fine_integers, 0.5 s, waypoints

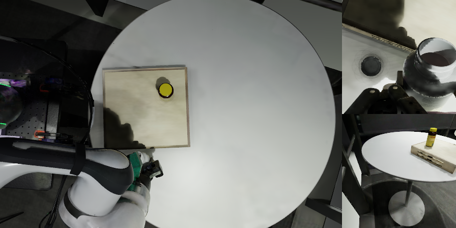R 586 -175 151, 2 36 -93, 89 43 18, 57. Camera 666 -72 996, -1 7 -100, 100 7 0
58636,-17507,15130,-15218,-25027,-4799,5731

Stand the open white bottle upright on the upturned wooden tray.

60674,-8878,14677,-15920,-17388,-8073,1724
